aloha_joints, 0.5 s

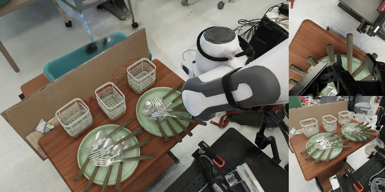R joints -9 5 -9 -144 -5 148 -51, 429 -150 107, -6 -5 -100, -60 80 0, 46. Camera 236 252 822, 42 -35 -84, -64 -77 0
[-0.160, 0.088, -0.158, -2.521, -0.090, 2.584, -0.882, 0.52]

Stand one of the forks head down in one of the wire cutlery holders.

[-0.164, 0.150, -0.161, -2.514, -0.094, 2.622, -0.900, 0.40]
